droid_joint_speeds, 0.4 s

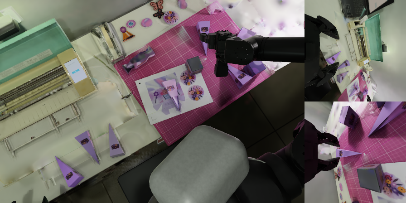R joints -79 -68 115 -100 59 4 45, 503 -433 84, 54 -25 -81, 43 90 0, 45. L joints 33 8 61 -139 0 45 -77, 259 458 240, 74 -29 -61, -37 -93 -1, 92. Camera 170 49 1140, 18 -10 -98, -50 -87 0

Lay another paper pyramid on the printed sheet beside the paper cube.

[-0.01, 0.02, -0.01, 0.00, -0.01, -0.02, 0.02, 0.50, 0.00, 0.00, 0.00, 0.00, 0.00, 0.00, 0.00, 0.00]
